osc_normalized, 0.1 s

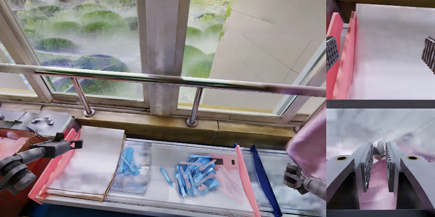R 429 -804 -61, 27 -78 -56, 94 33 -1, 14. L 481 439 161, 72 0 -69, 0 -100 -1, 81. Base. Camera 58 4 808, 72 1 -69, 4 -100 3

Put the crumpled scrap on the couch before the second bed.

[-0.002, 0.043, 0.037, 0.006, -0.005, -0.007, 0.78, 0.000, 0.000, 0.000, 0.000, 0.000, 0.000, -1.00, 0.000, 0.000, 0.000]
